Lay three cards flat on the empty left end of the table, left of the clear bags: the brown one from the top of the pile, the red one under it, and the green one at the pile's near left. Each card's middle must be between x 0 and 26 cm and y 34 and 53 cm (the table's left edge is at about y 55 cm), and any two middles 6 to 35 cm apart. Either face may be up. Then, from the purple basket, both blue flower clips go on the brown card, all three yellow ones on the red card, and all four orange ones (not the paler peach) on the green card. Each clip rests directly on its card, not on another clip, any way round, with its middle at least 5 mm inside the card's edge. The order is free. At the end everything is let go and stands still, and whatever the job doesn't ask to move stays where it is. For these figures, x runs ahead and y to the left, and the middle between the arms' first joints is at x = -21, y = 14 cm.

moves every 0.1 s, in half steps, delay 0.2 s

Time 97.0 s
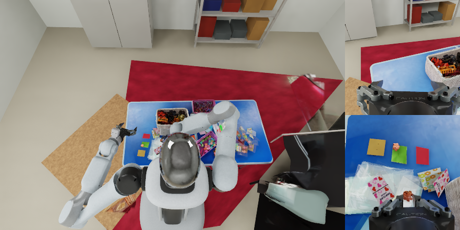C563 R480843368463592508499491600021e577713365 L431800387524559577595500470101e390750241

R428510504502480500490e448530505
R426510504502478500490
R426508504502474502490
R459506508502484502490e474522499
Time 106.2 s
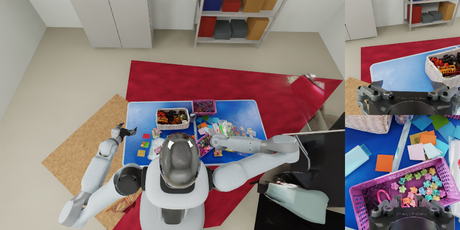C563 R574839363494596526596498528028e641708312 L431800387524559577595500470101e390750241

R513522504e498514502
R506520503e497516506
R501520508
R501522508
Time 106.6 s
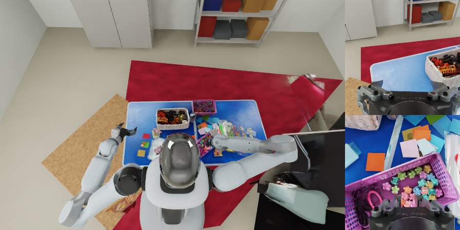C563 R576844364495597526596498527028e641711313 L431800387524559577595500470101e390750241

R499518506
R499514506
R499512506
R501510506
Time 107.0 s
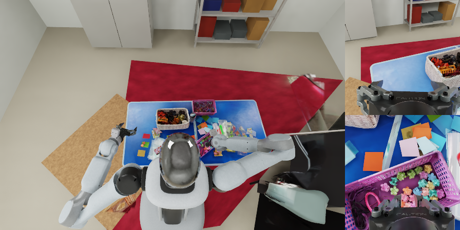C563 R576848364495597526596498527028e640712315 L431800387524559577595500470101e390750241

R501510504
R499512506
R499508504
R501502504
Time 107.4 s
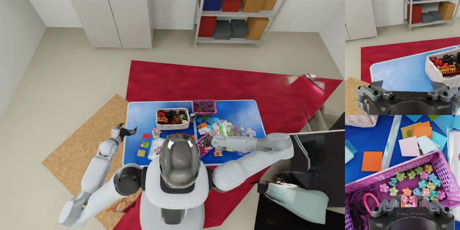C563 R576850365495597526596498527028e639713317 L431800387524559577595500470101e390750241

hold
hold
hold
hold
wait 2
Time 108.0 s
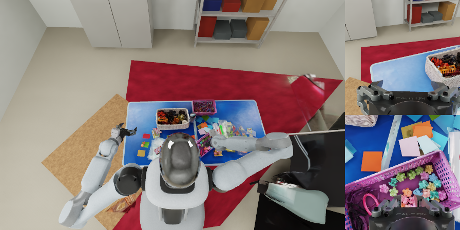C563 R576851365495597526596498527028e639713318 L431800387524559577595500470101e390750241

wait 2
R498506502
R498510502
R498510502
R500508502
R500508502
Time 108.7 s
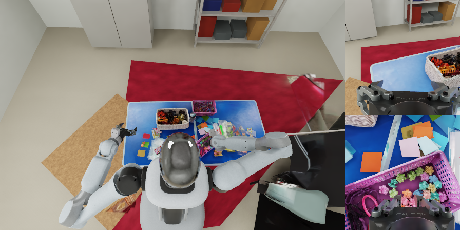C563 R576852366495596526596497527028e638714319 L431800387524559577595500470101e390750241

R500510502
R498510502
R498508502
R500508502
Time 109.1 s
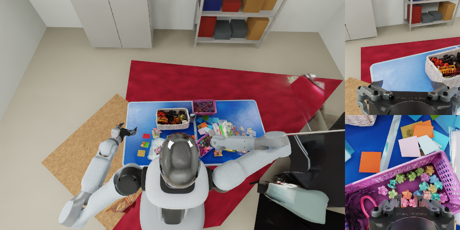C563 R576854367495596526596497527028e637715320 L431800387524559577595500470101e390750241

R500510502
R500510500
R498510500
R498510502
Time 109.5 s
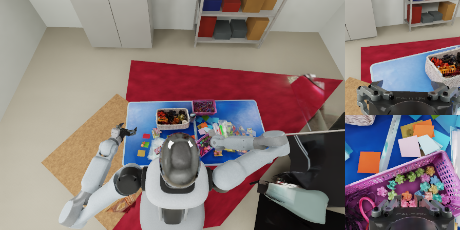C563 R576855367495596526596497527028e637716321 L431800387524559577595500470101e390750241

R498510502
R500508500
R500506500
hold
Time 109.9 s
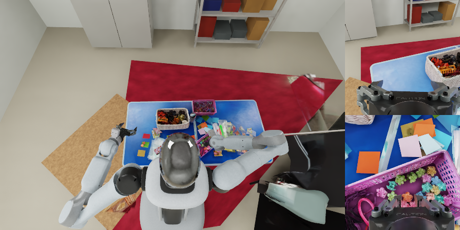C563 R576857368495596526596497527028e636716322 L431800387524559577595500470101e390750241

hold
hold
hold
R500500498500502500481
R500500498500502500481
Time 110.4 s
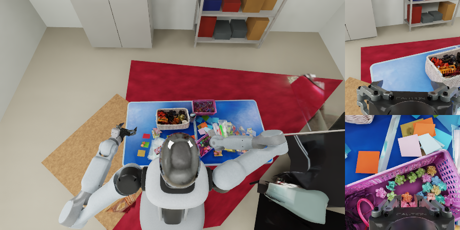C563 R576857368495596526596497527026e636717323 L431800387524559577595500470101e390750241

R500500500500500500487
R498500500500500500487
R500500500500500500487
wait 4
R500494498
R500488498
R500480500
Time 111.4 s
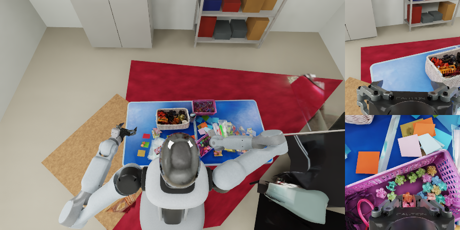C563 R576857368495596526596497527023e636716322 L431800387524559577595500470101e390750241

R500474502
R500466502
R498460502
R488432504
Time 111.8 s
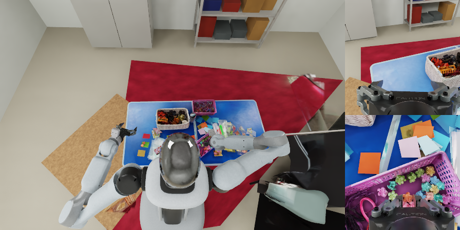C563 R576851367496597526596497527023e638713318 L431800387524559577595500470101e390750241

R478404503
R450424507502494502490e509490479
R432458503503488504490e494506513
R453486494500492502490
